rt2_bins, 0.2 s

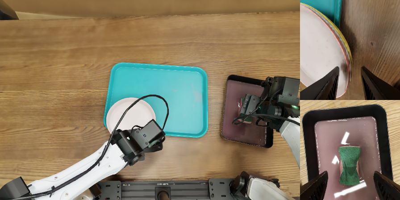R 274 -331 90, 38 -15 -91, -34 -94 1, 69. L 160 108 58, 23 7 -97, -96 -13 -24, 33. Camera 67 37 788, 33 1 -95, -2 -100 -2

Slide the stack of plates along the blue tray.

0 128 128 128 128 128 128 56 128 128 128 128 128 128 160
